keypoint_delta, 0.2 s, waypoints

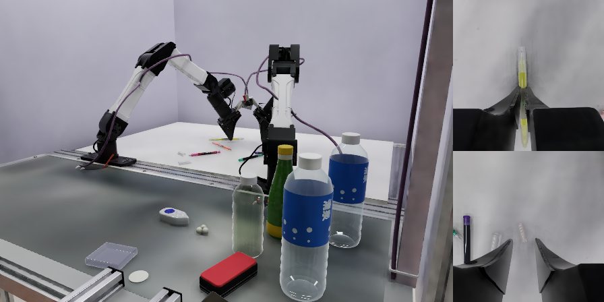R 139 279 1264, -57 82 4, 8 1 100, 32. L 21 302 1387, 56 82 9, 16 0 -99, 9. Camera 325, 0 26 97, 100 0 0

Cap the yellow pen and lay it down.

R500500500500500504500500495 L500500500506500463494500537
